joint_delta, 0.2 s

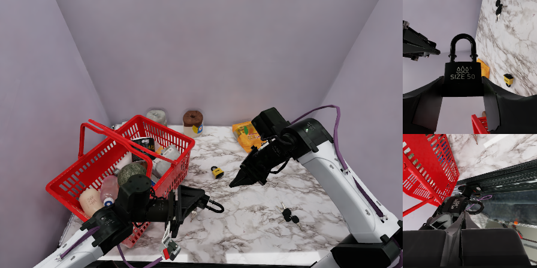R joints 30 93 112 -89 -21 70, 226 -67 310, 8 47 -88, -57 -70 -43, 0. L joints -39 49 41 -12 43 101, 184 41 272, 9 -96 -27, -9 26 -96, 57. Camera -79 30 826, 70 1 -72, 2 -100 1

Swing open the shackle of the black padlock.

R503506512495489520500 L500500500500500500483
